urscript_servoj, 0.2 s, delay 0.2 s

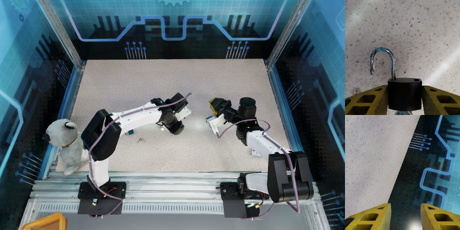R joints 5 72 29 21 -34 -112, 344 -175 162, 71 63 -32, 12 33 94, 27. L joints -48 109 79 -43 2 -1, 278 -11 65, 18 -23 -96, -75 -66 2, 31. Camera -177 -7 949, 51 1 -86, 0 -100 -1
servoj([0.0960, 1.2569, 0.4988, 0.3694, -0.5861, -1.9594]) # right
rq_move(182) # right
servoj([-0.8333, 1.9045, 1.3854, -0.7449, 0.0340, -0.0115]) # left
rq_move(169) # left

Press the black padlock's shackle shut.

servoj([0.3718, 1.3084, 0.4170, 0.5385, -0.4598, -1.8999]) # right
rq_move(185) # right
servoj([-0.5988, 1.9315, 1.5069, -0.8985, 0.4495, 0.9384]) # left
rq_move(255) # left
